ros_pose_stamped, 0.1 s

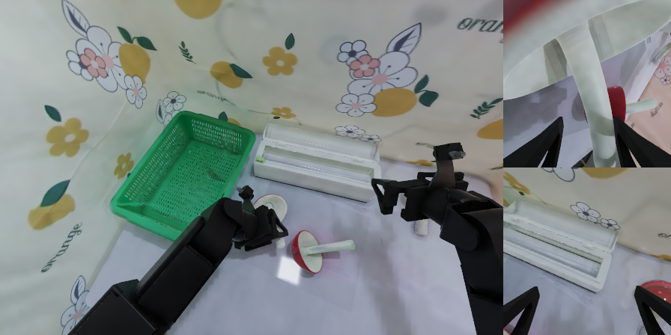R 431 -279 192, 78 11 -62, 14 -99 0, 99. L 350 -30 59, -6 -71 -70, 20 -70 69, 51. Base. Camera 220 24 610, 51 1 -86, 0 -100 -1
right_pose: {position: {x: 0.4314, y: -0.2791, z: 0.1922}, orientation: {x: -0.897, y: -0.063, z: -0.437, w: 0.029}}
right_gripper: {position: 0.0994}
left_pose: {position: {x: 0.3502, y: -0.0299, z: 0.0586}, orientation: {x: 0.919, y: 0.080, z: -0.065, w: 0.381}}
left_gripper: {position: 0.0509}
base: {forward: 0.0000, left: 0.0000, turn_left: 0.000}

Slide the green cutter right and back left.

right_pose: {position: {x: 0.4315, y: -0.2769, z: 0.1913}, orientation: {x: -0.897, y: -0.067, z: -0.436, w: 0.028}}
right_gripper: {position: 0.0589}
left_pose: {position: {x: 0.3468, y: -0.0276, z: 0.0598}, orientation: {x: 0.918, y: 0.087, z: -0.078, w: 0.378}}
left_gripper: {position: 0.0519}
base: {forward: -0.0002, left: -0.0002, turn_left: 0.000}
